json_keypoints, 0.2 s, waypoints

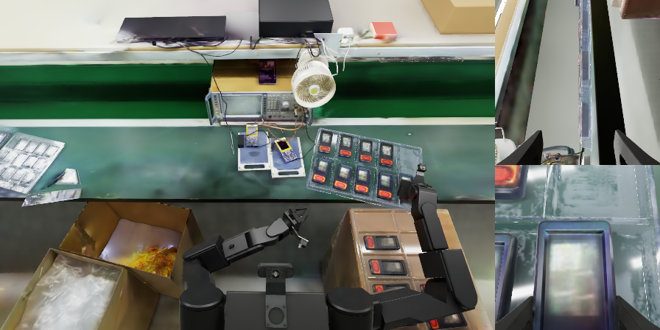R 500 -553 790, 64 -14 -75, -23 -97 -2, 53. L 392 -142 780, 57 -82 0, 0 -1 -100, 49. Camera -123 48 1860, 56 3 -83, 2 -100 -3
{"right": {"points": [423.1, -536.2, 880.3, 508.5, -517.6, 790.3, 491.4, -589.0, 789.2]}, "left": {"points": [323.2, -43.3, 779.8, 391.9, -141.9, 745.7, 391.9, -141.5, 815.0]}}

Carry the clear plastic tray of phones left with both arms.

{"right": {"points": [419.0, -543.2, 872.2, 500.9, -532.1, 779.8, 485.4, -592.5, 779.8]}, "left": {"points": [322.7, -43.3, 780.1, 391.3, -141.8, 745.5, 391.5, -141.5, 815.2]}}
